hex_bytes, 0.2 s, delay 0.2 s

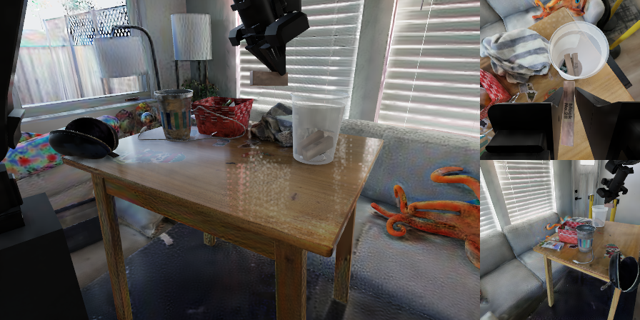R 72 41 569, 42 89 21, 44 0 -90, 12. Camera 229, 0 37 93, 100 1 0

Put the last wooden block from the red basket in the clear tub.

9B087D95E80F8A480BFFF
